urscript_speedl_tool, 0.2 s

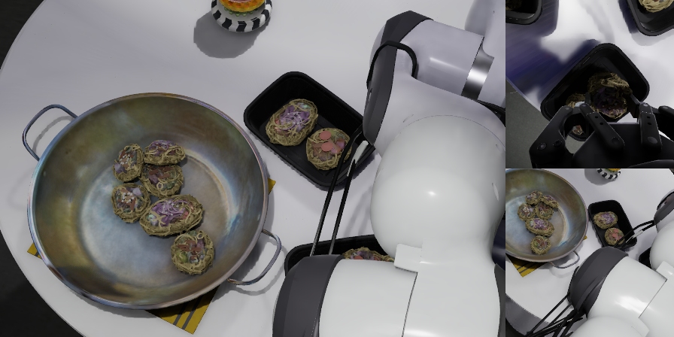R 300 1021 587, 1 100 -1, -29 2 96, 59. Camera 1105, 0 88 47, 100 0 0

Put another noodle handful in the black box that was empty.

speedl(in_tool([0.001, 0.001, 0.027, 0.00, 0.00, 0.00]), a=5)
rq_move(201)
